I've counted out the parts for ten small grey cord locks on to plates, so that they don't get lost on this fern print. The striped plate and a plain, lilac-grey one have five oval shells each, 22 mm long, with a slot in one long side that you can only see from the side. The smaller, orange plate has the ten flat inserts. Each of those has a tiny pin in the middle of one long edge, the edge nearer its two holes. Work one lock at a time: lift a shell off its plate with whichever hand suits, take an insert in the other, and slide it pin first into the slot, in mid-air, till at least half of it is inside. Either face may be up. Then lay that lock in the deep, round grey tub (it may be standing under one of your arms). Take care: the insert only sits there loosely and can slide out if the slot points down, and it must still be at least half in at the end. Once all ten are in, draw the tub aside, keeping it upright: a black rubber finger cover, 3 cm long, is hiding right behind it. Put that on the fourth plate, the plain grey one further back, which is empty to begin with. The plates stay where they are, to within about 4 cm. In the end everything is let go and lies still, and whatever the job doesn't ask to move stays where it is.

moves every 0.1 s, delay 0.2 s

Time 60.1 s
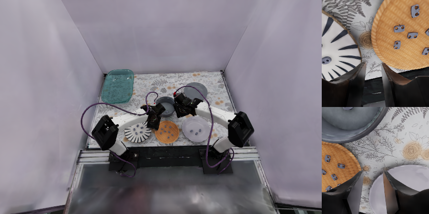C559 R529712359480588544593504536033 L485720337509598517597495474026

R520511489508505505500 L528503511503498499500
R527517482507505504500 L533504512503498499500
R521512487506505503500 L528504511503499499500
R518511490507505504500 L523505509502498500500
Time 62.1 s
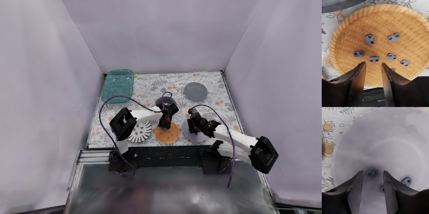C559 R550726340479583551594503533033 L503726340509598516597496475026

R500501505 L503503505
R499498505 L502503505
R497495506 L502503505
R497494506 L502502504
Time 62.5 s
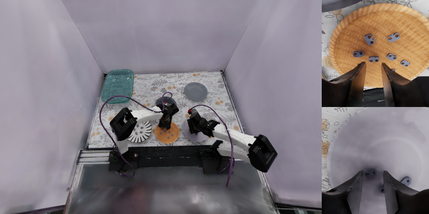C559 R551728340482585549595502532033 L503726340508598516597496475026

R497496504 L502501503
R498498502 L501499502
hold
hold
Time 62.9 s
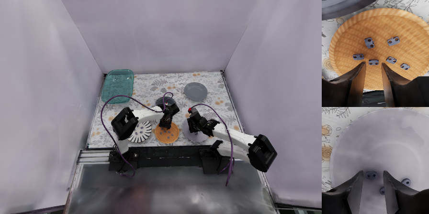C559 R550727342481584551595503531033 L503727341507598517597498475026

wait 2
R497500498500498499500 L501500495499500500500
R495501498 L501501491499501501500
R496501498 L501501486
R497501498499499500500 L500502483498503501500
R498501498 L497505487498502502500
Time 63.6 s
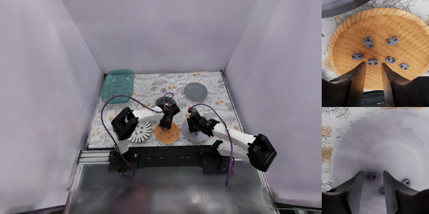C559 R550727342482584551595502531033 L504727340507598517597498475026

R498501498499499500500 L493509491497501503500
R498502498 L491512493497500504500
R498502498 L490515493496500505500
R498502498 L490514492496500505500
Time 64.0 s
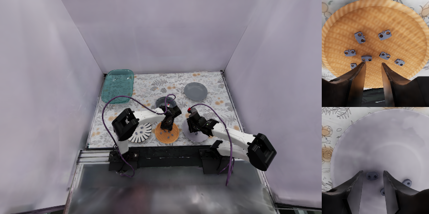C559 R550727342482584551595502531033 L505727338507598517596498472026

R498501498499499500500 L490511493497500504500
R499504497498498498500 L492508496497499503500
R500507496496498497500 L493506498498499503500
R501509495496498496500 L493506499498498502500
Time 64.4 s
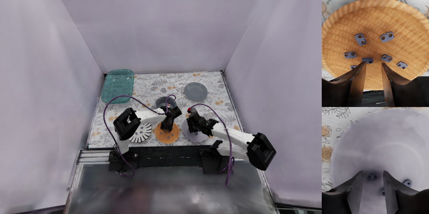C559 R550727342482585550595502530033 L505729337505599516596499472026

R501508495496498497500 L494505499498499502500
R500505495498498498500 L495504502
R499502496 L496504505499498501500
R499501497 L496504505
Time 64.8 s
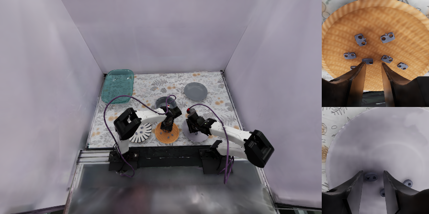C559 R550730341485587547595500530033 L505730337504599515596500473026

R500501497 L497502505
R500501497 L498501505
R500501497 L498501504
R500501498 L498501504
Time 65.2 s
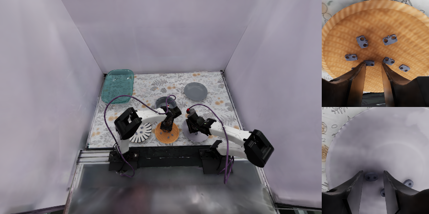C559 R550730341485587547595500531033 L504730338504599515596500473026

R501501498 L497501503
R501501499 L498501502
R501501499
R501501499
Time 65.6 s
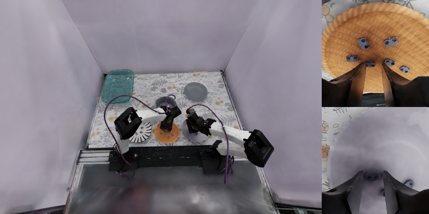C559 R550730341485587547595500532033 L504730338504599515597500474026

R501501499
R501501499
R501501499
R501501499
R501501499
R501501499
R501501499
R501501499
R501501499
R501501499
R501501499
R501501499
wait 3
R501501498 L500498501
R501501497 L500495502500499499500
R501501497 L499496504
R501501497 L498498505500498500500
R501501498500500501468 L498499504
R501501498500500501468 L498501502
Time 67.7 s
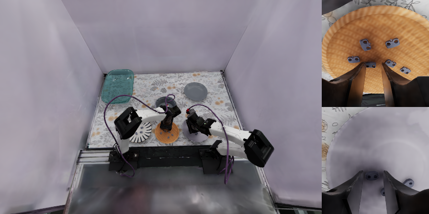C559 R550730340485587546595499532033 L504730339504599514597500475026

R501502498500500501481 L499502501499500501500
R501502498500500500481 L499502500
R500500499500500501481 L499502500
R499497501502500502490 L499501500
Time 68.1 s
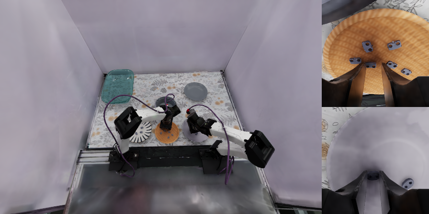C559 R550730340485587547595500532020 L503731340503599514597500476026

R499497501
R499498501
hold
hold
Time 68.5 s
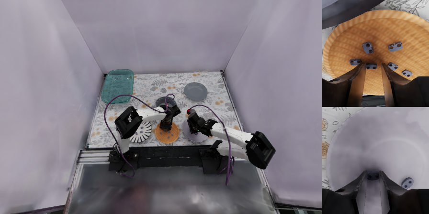C559 R550729340484586548595500532020 L503731340503599514597501476026

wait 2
L499501500500500501500
L499501500500500501474
L499501500500500501474
L499502500500500501484
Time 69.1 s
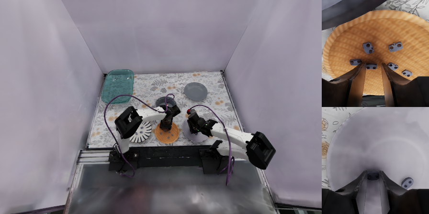C559 R550729340484586548595500532020 L503731340503599514597500477021

L499501500500500501486
R497491502495503504490 L500491500505504498486
R496482502490506508490 L502480501509508496486
R494477504484510512490 L503472502514513493490
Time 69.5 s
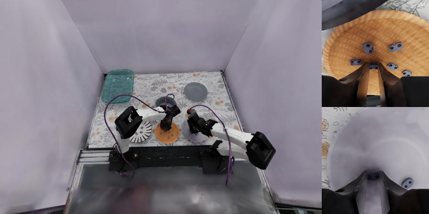C559 R550729340483586548595501532020 L503731340503599514597500477015

R491473507481512515490 L505465503519516490490
R489476505478513516490 L508461504522519488490
R488480502477512517490 L510463506523519487490
R487480501476513517490 L511465507523519488490
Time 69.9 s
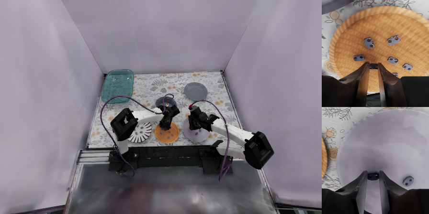C559 R549724343478589540596513523020 L503726340509597522595498468015

R485479502476513518490 L510467508523519488490
R484478503476513518490 L512466508523519487490
R484478504476513519490 L513465508524519487490
R484478504476513519490 L515463509524519486490
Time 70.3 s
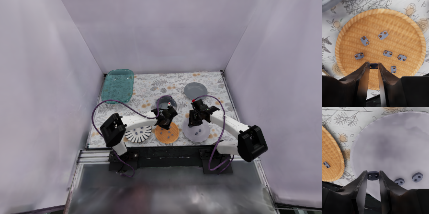C559 R546720345470592524595529506020 L505718341524590536587496451015

R483477504476514519490 L516462509524519486490
R483476504476514519490 L516462508524519486490
R482475505476514519490 L517461508524519485490
R483475506476515519490 L517461506524520485490
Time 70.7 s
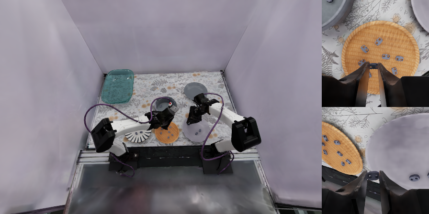C559 R543717348458590510590543487020 L507711343539580546577498437015

R483475507475515520490 L518459505524520484490
R483474507475515520490 L519458504524521484490
R483473508475515520490 L521457503524521484490
R482472508475515520490 L521457502524522483490
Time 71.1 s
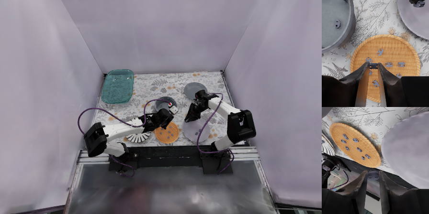C559 R539714351446584499580550466020 L509704345554566552566505425015

R482471509475515520490 L520456502524522483490
R483470509475515520490 L518455503524521483490
R483469510474516521490 L518452503524521482490
R484468510474516521490 L519452502524522482490
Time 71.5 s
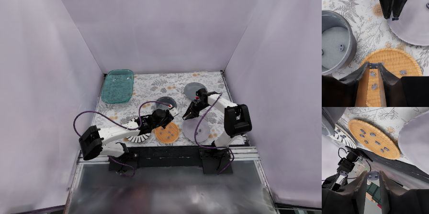C559 R535710353434574491566552447020 L513697346569551551552514416015

R484467511474516521490 L518452501524522482490
R484467512475516521490 L518453501525522482490
R484466514475516522490 L518453500525522482490
R485468512477515520490 L519456500523521483490
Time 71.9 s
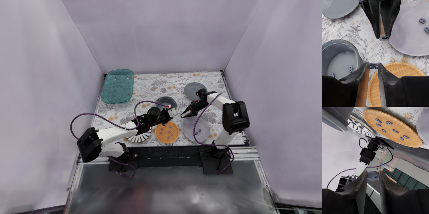C559 R531706355422562486551547428020 L516689348582534546539524411015

R486471509477513519490 L520460500521520485490
R489475504482509514490 L518472500516515488490
R490476502487506511490 L515478500512511491490
R492477501492503508490 L512479500509507492490
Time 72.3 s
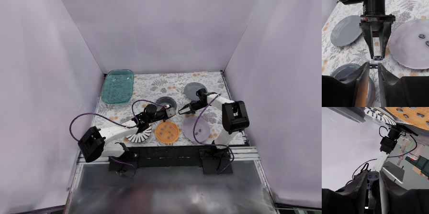C559 R527701358414549488536542416020 L520682351591520538530534411015

R493478497494502507490 L510481500508505493490
R493477494495500506490 L508482502507504493490
R494477492496500506490 L508483503507503493490
R495479492496500505490 L506483502506503493490
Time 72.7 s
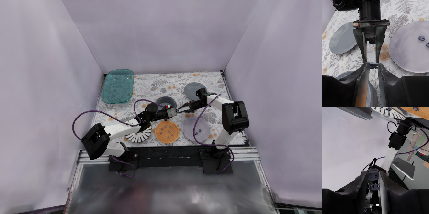C559 R525698360411545490529536411020 L523683352593516532524537410015

R496481493496500505490 L505481500506503493490
R497484493496500505490 L504479499506503493490
R498487494496499505490 L504479499506503493490
R498487494496499505490 L503480498506503494490
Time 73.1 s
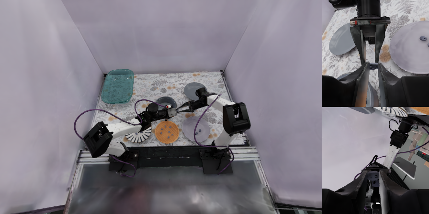C559 R524696359411544490528537411020 L524684353593516532524537410015

R498487494496499505490 L503481498505503494490
R498487494496499505490 L503483498505502495490
R498488495496499504490 L502486499504501496490
R499490495497499503490 L501490499503501497490
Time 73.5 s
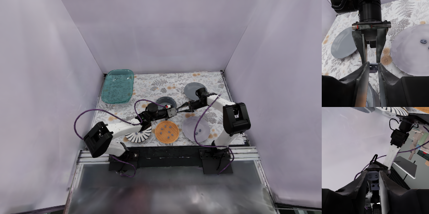C559 R523695359410543490527536411020 L524682353594512531524539411015

R499494497 L500493499
R500497499 L500496499
L499498499
L499498500
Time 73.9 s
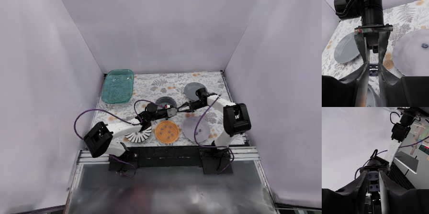C559 R523693358409540488527534410020 L525680353595509530524541412015

R500499502
R500500502
R500499502
R500499502
